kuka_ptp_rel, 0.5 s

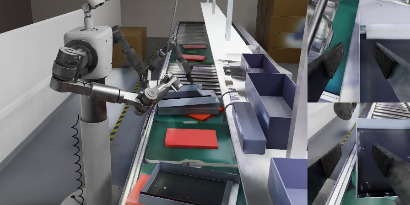R joints 160 -112 -151 -48 94 63 -53, 328 304 186, -25 80 -54, 95 31 1, 53. L joints -115 -70 95 -120 -14 119 -28, 531 587 176, 40 13 -91, 31 -95 0, 50. Camera 518 -1776 872, -10 93 -34, 99 10 0

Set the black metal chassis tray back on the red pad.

R: PTP_REL {A1 0.31, A2 -0.50, A3 -1.50, A4 0.21, A5 0.89, A6 -1.22, A7 0.33}
R: GRIP(51.2)
L: PTP_REL {A1 0.21, A2 -0.01, A3 0.07, A4 0.50, A5 0.09, A6 -0.47, A7 0.13}
L: GRIP(50.3)
